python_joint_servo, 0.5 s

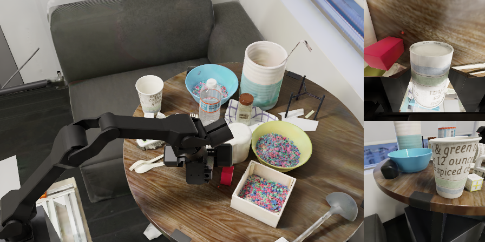R joints -5 134 109 -47 -17 116, 524 2 37, 32 26 -91, -85 50 -16, 70. Camera 202 -591 989, 26 60 -76, 92 -40 0
arm.servo_j([-0.093, 2.343, 1.898, -0.820, -0.290, 2.021])
arm.gripper.move(0.070)

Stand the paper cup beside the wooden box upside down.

arm.servo_j([-0.099, 2.276, 1.938, -0.904, -0.283, 1.975])
arm.gripper.move(0.067)
